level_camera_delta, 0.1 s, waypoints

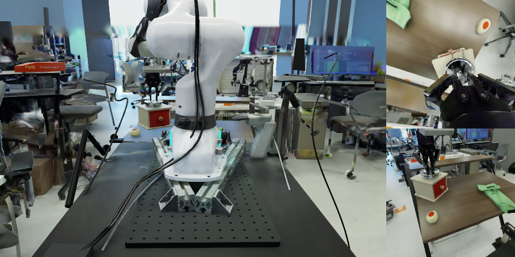R -212 258 1522, 0 100 1, -96 0 -28, 24. Camera 413, 0 27 96, 100 0 0

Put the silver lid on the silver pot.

R500502500500500499506
